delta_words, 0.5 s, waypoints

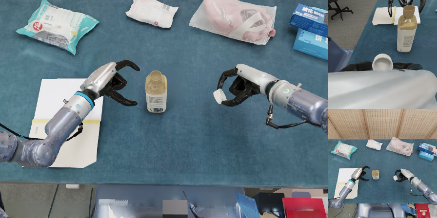R 152 691 356, -80 56 -21, -15 14 98, 36, tips -9 93 119, -24 124 141, -30 75 97, -42 82 78, -56 78 66. L -80 715 398, 91 42 0, 5 -10 99, 91, tips 8 73 137, 20 151 140, 26 80 93, 40 85 77, 55 82 65. Camera 845, 0 91 42, 100 0 0

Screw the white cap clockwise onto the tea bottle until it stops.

R left 62 up 39 near 16 tipnear 8 cw 5 tipleft 20 close 36t500500500i500500500 L left 17 up 50 near 24 tipaway 15 cw 7 close 11t500502499i501496501
